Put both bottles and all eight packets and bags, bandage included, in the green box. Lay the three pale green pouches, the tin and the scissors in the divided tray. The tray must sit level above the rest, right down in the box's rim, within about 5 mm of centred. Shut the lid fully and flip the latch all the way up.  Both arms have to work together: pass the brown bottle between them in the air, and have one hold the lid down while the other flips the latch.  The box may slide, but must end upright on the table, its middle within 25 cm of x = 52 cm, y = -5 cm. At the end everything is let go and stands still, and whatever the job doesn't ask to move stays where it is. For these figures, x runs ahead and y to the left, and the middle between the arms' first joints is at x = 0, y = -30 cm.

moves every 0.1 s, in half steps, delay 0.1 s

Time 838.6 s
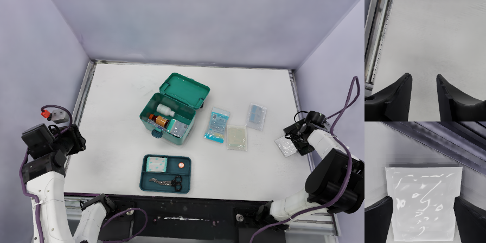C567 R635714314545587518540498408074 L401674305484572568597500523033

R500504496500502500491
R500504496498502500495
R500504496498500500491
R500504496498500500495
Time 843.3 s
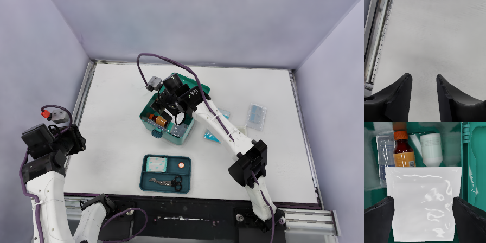C567 R487679341453580538555493583071 L401674305484572568597500523033

R492550470486484493490
R496566470483486491490
R500564470486488493490
R500556474488488497490
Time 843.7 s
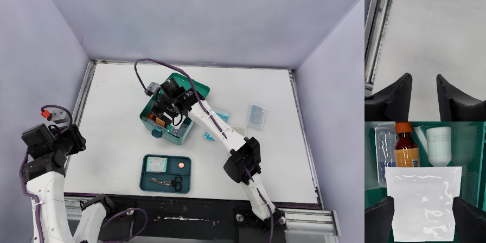C567 R488689339457585531552495585071 L401674305484572568597500523033

R497538480492490500490
R489520491498490506490
R484508497500490508490
R484506497501490510490
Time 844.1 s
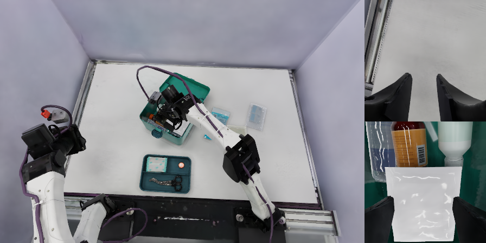C567 R491700335463590524551498586071 L401674305484572568597500523033

R482498497503490510490
R482498497503490510490
R484494497501490510490
R486494497500490508490
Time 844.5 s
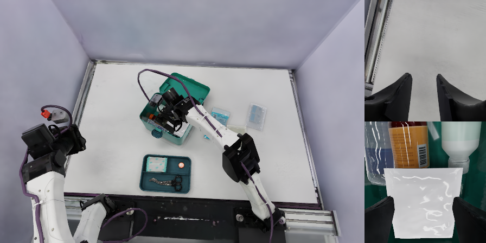C567 R491704335463590523551499586071 L401674305484572568597500523033

R486490495500490508490
R486490495500490508490
R488490495500490506490
R486488495500492506490
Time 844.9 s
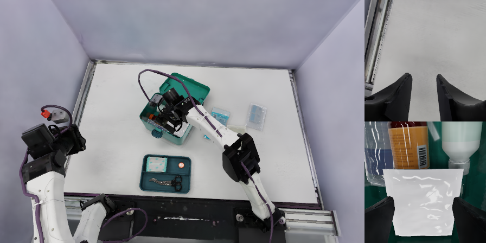C567 R491704335462590523551499586071 L401674305484572568597500523033

R486488495500492506490
R488488495500492506490
R488488495500492506490
R488488495500494506490
R490490497500496506490
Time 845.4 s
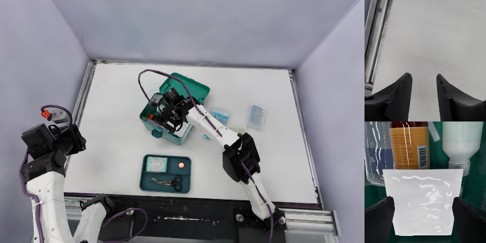C567 R491704335461589522549499587071 L401674305484572568597500523033

R492490498
R494490498
R494490498
R494490498
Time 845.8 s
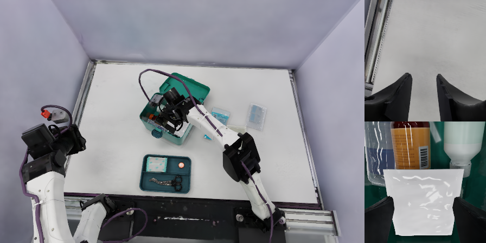C567 R491704335460589522548500588072 L401674305484572568597500523033

R494490498
R496490498
R498490500
R498492500
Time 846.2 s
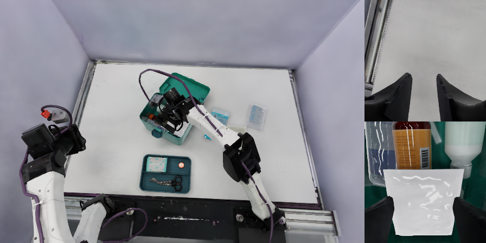C567 R490704335459589521548501588072 L401674305484572568597500523033

R498492500
R498492500
R498492500
R498492500
R498492500
R500492500
R500494502
R502494502
R502494504
R502494504
R502494504502500500514
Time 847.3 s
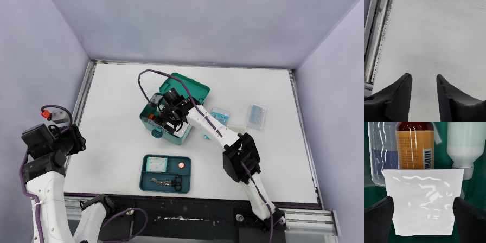C567 R490704334459589521547501588072 L401674305484572568597500523033

R502494504502500500510
R502496502502500500508
R502496502
hold
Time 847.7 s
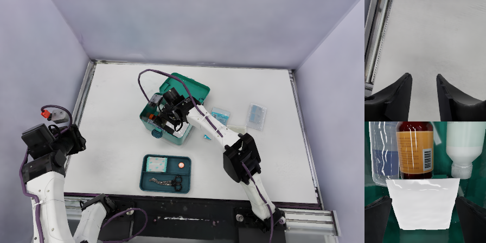C567 R490703334459588522547501588082 L401674305484572568597500523033

R502504502
R504506502
R502506502
R492468506504500502500
R481432513508500506500
R471378518517500513500
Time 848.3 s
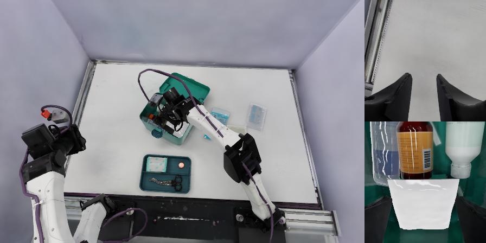C567 R489702335458588522547500588082 L401674305484572568597500523033

R465342520523500521500
R511354511517512515504
R558366507513524511500
R621404511504540504509
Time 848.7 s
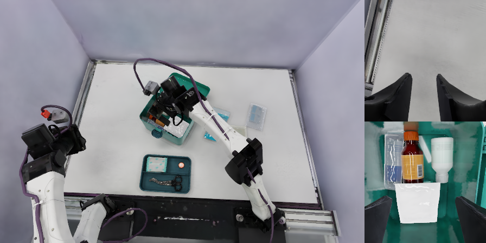C567 R485681339450580533548494587084 L401674305484572568597500523033

R663442519498552498507
R692492531490570495505
R693526539486580495500
R682552536484584497500
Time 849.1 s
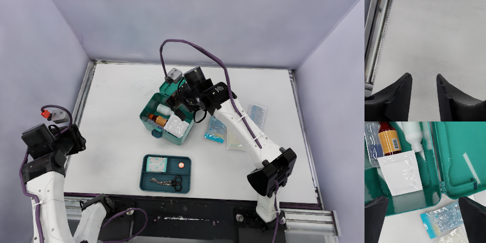C567 R508668340458579545568494573091 L401674305484572568597500523033

R674556534486582499500
R674550536488582501500
R676540538492582500500
R676538538494584500500
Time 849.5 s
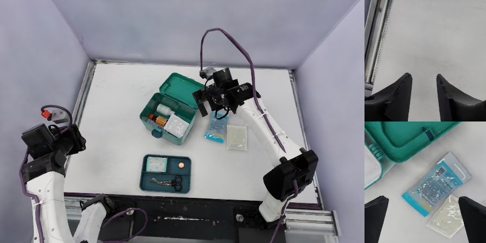C567 R536675343479585549591498542091 L401674305484572568597500523033

R678544534492584500500
R674556530492582500500
R670566526490578499500
R649582521490562499500
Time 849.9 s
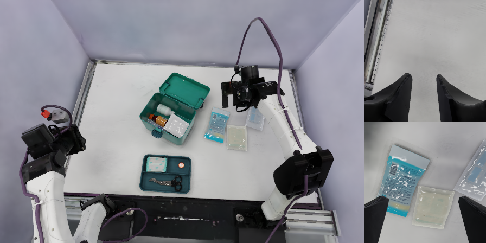C567 R563679348499586550600500503091 L401674305484572568597500523033

R629596521490546499500
R601606516490532499500
R583606515490524501500
R567594514492518500500
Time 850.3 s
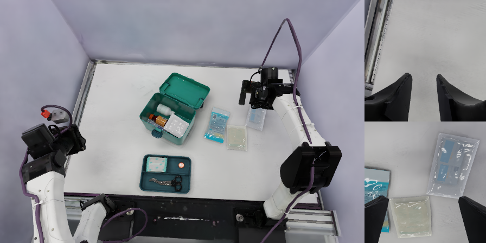C567 R583687350510588547598500480091 L401674305484572568597500523033

R557582515494514500500
R549574511494512500500
R541570510494510500500
R534566506494508500500
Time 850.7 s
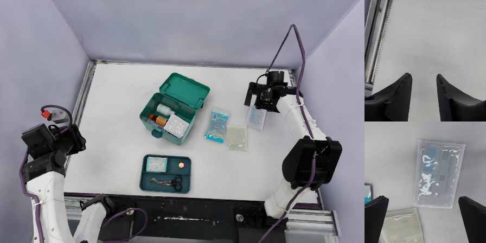C567 R591694352513588546596500473091 L401674305484572568597500523033

R530566504492508500500
R526562500492506500500
R522560501492506500500
R516554499492504500500
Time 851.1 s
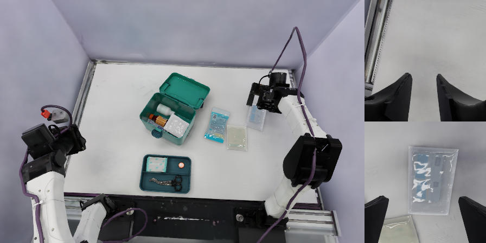C567 R594697352514588546596500470091 L401674305484572568597500523033

R512550497492504500500
R510548495492502500500
R510548495490502501500
R510548493490502501500
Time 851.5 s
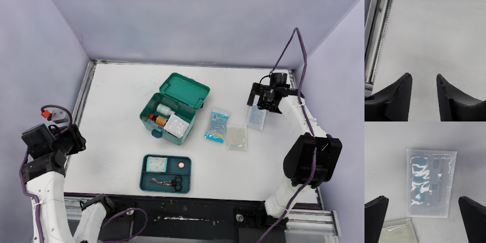C567 R595697353515587547595500470091 L401674305484572568597500523033

R510546495490504501500
R508542496492502500500
R504526496
R502508498
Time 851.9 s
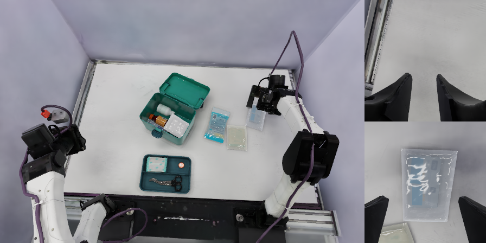C567 R596704352515589542595499469091 L401674305484572568597500523033

hold
R500494504
R500496502
R500496500
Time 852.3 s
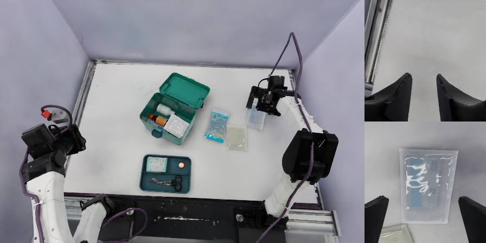C567 R596704352515589543595499469091 L401674305484572568597500523033

R500496500
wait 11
R504508500500502500500
R506518500500504500500
R508528502500506500500
R508536502500508500500
R508542504500508500500
R508548504500506500500
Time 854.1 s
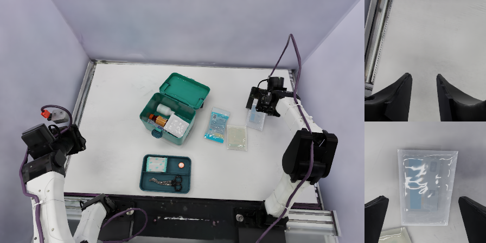C567 R597705352516589543595499468091 L401674305484572568597500523033

R508550504
R506552502
R506546502
R504542502
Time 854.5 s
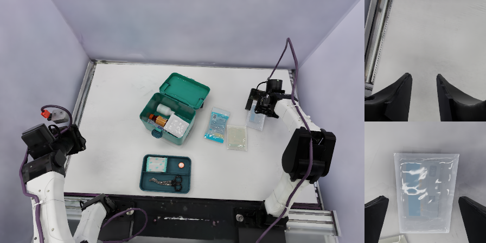C567 R597709352516588544594499467091 L401674305484572568597500523033

R504538502
R504540500
R504536498496504502495
R504534498496504502495
